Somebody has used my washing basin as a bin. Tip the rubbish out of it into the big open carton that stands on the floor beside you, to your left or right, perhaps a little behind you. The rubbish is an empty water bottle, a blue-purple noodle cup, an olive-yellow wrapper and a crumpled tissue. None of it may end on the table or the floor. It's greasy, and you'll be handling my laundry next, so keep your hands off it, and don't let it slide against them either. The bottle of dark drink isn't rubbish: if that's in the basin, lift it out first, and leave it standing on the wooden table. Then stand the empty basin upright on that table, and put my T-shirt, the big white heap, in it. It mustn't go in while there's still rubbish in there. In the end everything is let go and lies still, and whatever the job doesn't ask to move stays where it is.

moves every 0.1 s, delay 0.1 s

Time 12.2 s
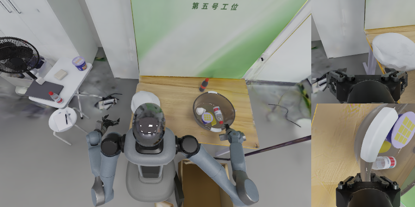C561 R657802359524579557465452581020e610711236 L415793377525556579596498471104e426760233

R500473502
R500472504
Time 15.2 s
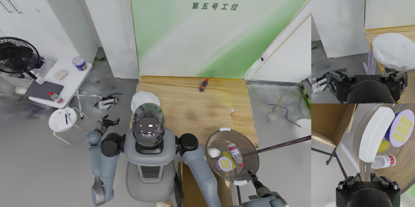C561 R671785260521581555453459578019e575682216 L415793377525556579596498471104e426760233

R496526434484502492490
R490526436483503491490
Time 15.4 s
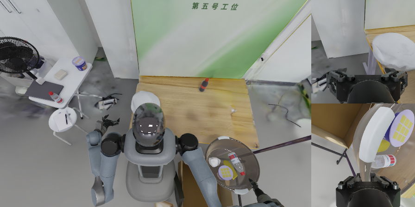C561 R671790246527585545452471583019e572681215 L415793377525556579596498471104e426760233

R485525439483503492490
R483523442483503492490
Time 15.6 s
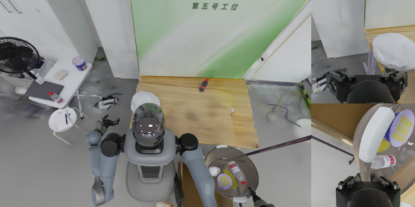C561 R668795234534588534452485586019e566681214 L415793377525556579596498471104e426760233

R482522442483503491490e466507491
R481521442482504491490e466509492
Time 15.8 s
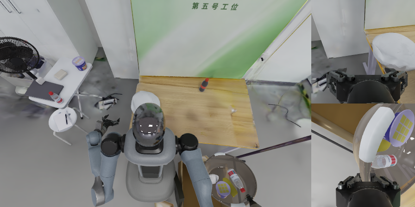C561 R665799222540589522453500588019e560682212 L415793377525556579596498471104e426760233

R482521444482504491490
R483519447481504491490
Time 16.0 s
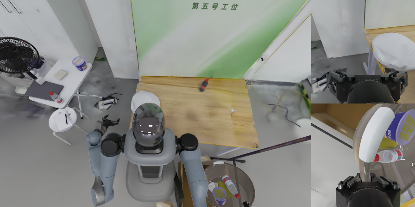C561 R662803211547588509455515588019e554684211 L415793377525556579596498471104e426760233

R483519446481505491490
R486518449479505491490
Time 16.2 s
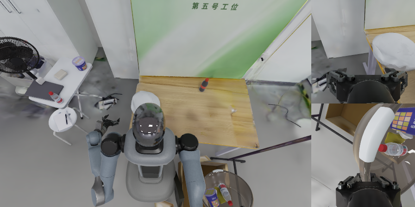C561 R659806200553585495460530587019e549686210 L415793377525556579596498471104e426760233

R488517453477505490490e499505499
R493515464474505489490e511508499
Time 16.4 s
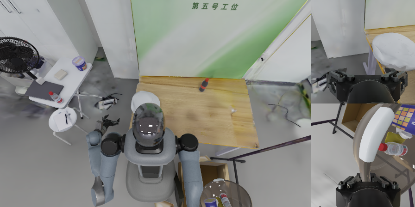C561 R657810190559578479467546582019e548688210 L415793377525556579596498471104e426760233

R496514471471505490490
R499510481470505490490
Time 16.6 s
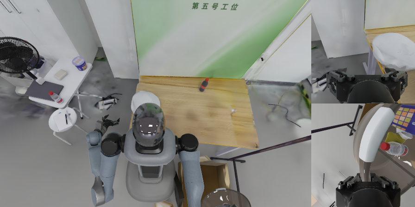C561 R656812184563567461474565571019e550692209 L415793377525556579596498471104e426760233

R500506487470506490490e532537501
R501500491470505490490e540536505
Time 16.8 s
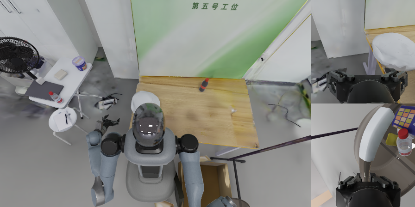C561 R656813181564553445483580557019e556700209 L415793377525556579596498471104e426760233

R501495491469504491490
R498496490472505493490
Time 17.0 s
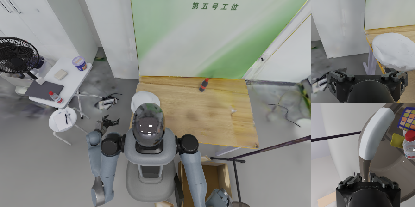C561 R656812180565536433489591539017e561709210 L415793377525556579596498471104e426760233

R498496493474505494484e522547512
R499494490472504493484e522548516
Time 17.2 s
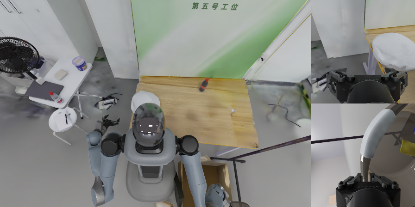C561 R656813180563522426494597524017e566720212 L415793377525556579596498471104e426760233

R500497493472504494484
R498501494473504495490
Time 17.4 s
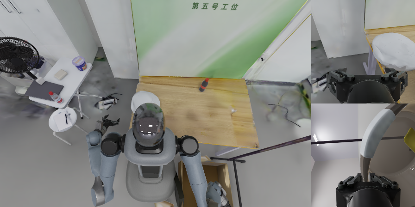C561 R655813179561506421499600506017e569731216 L415793377525556579596498471104e426760233

R499501496473504495490
R499501496476503496490
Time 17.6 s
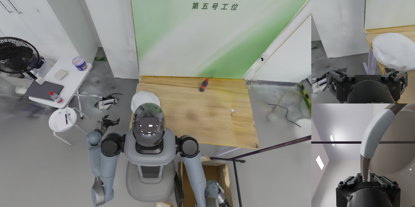C561 R657813180561489421502599488017e567744222 L415793377525556579596498471104e426760233

R492503492482505497490
R496498494489503499490
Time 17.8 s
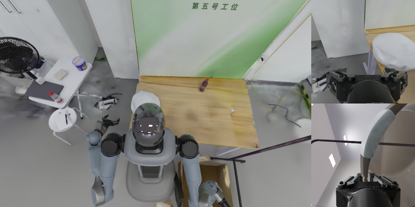C561 R655816179558480421503597477017e564754227 L415793377525556579596498471104e426760233

R498495496494501499490
R500493498496499499490
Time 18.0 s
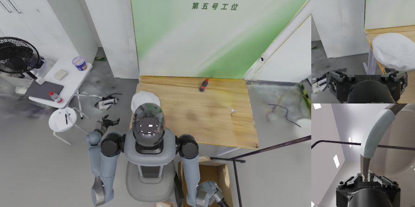C561 R655816178556478420503597475017e563757229 L415793377525556579596498471104e426760233

R500492499497499500490
R501493500497499500490
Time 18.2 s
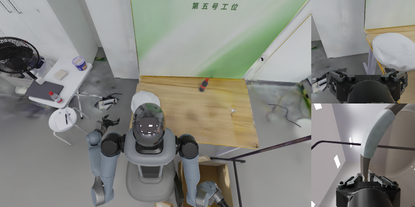C561 R655816178556478420503597475017e563758229 L415793377525556579596498471104e426760233

R501493500496499500490
R501495501
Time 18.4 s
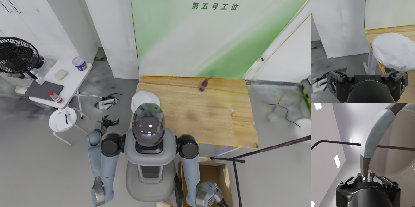C561 R655815178557476421503596473017e563757229 L415793377525556579596498471104e426760233

R501498501
hold
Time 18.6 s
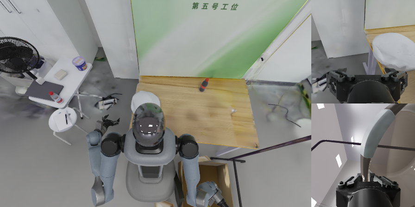C561 R655815178557476421503596473017e563757229 L415793377525556579596498471104e426760233

hold
hold
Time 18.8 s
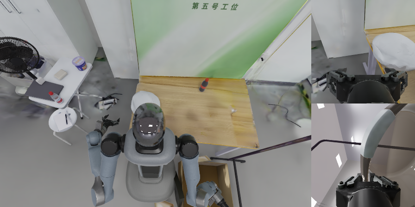C561 R655815178557475422503596472017e563757229 L415793377525556579596498471104e426760233

hold
hold
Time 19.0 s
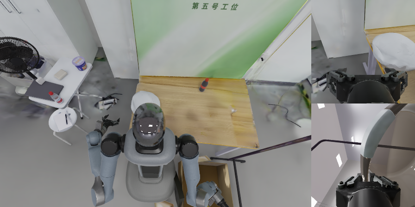C561 R655814178557475422503596472017e563757229 L415793377525556579596498471104e426760233

hold
hold
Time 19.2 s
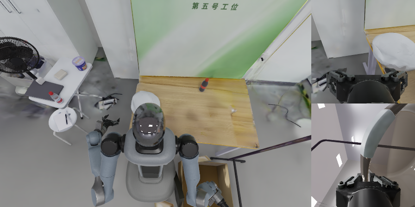C561 R655814178557475422503596472017e563757229 L415793377525556579596498471104e426760233

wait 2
R502497503506499501490
R504494505512497502490
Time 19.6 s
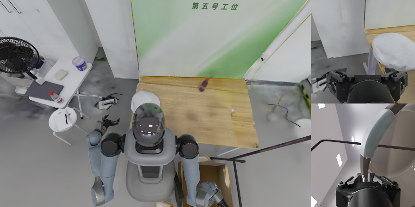C561 R655814178558478421503597475017e562755227 L415793377525556579596498471104e426760233

R507488510521494504490
R509484514528492506490
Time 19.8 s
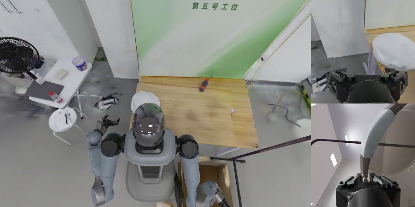C561 R656813179560491421500599488017e560747222 L415793377525556579596498471104e426760233

R513479524530491507490
R516476532531490507490e512407473
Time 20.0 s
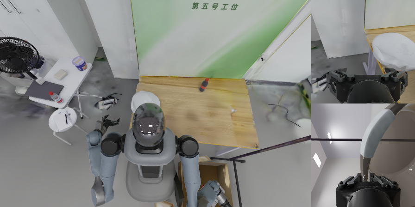C561 R658810182565511424495599510017e559732215 L415793377525556579596498471104e426760233

R516476539531489509490e521398483
R517474542528487510490
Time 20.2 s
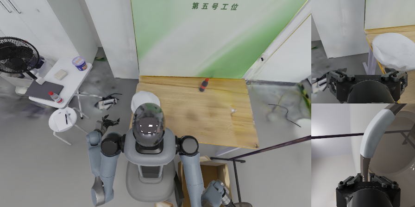C561 R662807189569531434488594532017e560713211 L415793377525556579596498471104e426760233

R515473547528488512490
R516470551528488513490e500416510
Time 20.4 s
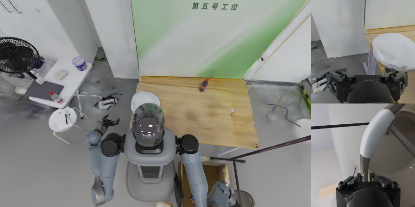C561 R665803198570550449477584550017e562695210 L415793377525556579596498471104e426760233

R518468554526487512490e499429514
R517469551522488512490
